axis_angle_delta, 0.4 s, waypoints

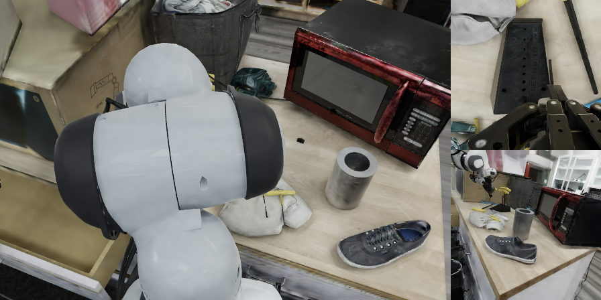R 488 262 134, 37 19 -91, -33 94 6, 3. Camera -151 -93 854, 62 22 -76, 33 -94 -1

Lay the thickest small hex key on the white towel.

position: -5.8 -8.2 1.1; rotation: -0.31 0.94 0.13 29.7; gripper: 0.0
